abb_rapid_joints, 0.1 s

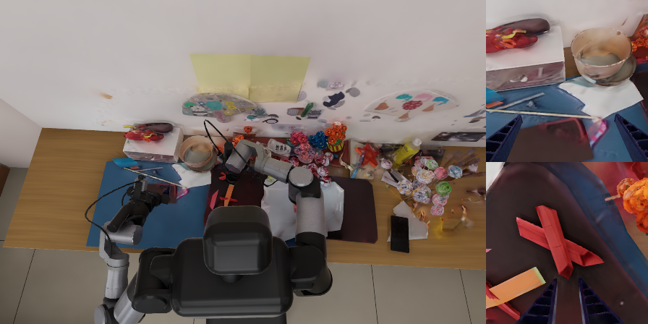R joints -81 -25 75 -67 -80 72 -75, 408 -4 30, 3 15 -99, 71 -70 -9, 25. L joints 24 35 27 -142 55 58 97, 349 325 180, 80 -20 -56, -25 -97 -1, 103. Camera 7 -46 1308, 35 1 -94, -3 -100 -2
T_ROB_R: MoveAbsJ [-81.1,-24.9,75.2,-67.3,-80.4,72.0,-75.2], vmax, fine, tool0;
T_ROB_R: g_MoveTo 25.0;
T_ROB_L: MoveAbsJ [24.1,35.4,27.3,-141.7,55.3,58.4,96.9], vmax, fine, tool0;
T_ROB_L: g_MoveTo 103.4;

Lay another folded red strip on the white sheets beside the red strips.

T_ROB_R: MoveAbsJ [-85.8,-18.8,78.4,-59.8,-81.1,70.6,-79.5], vmax, fine, tool0;
T_ROB_R: g_MoveTo 24.5;
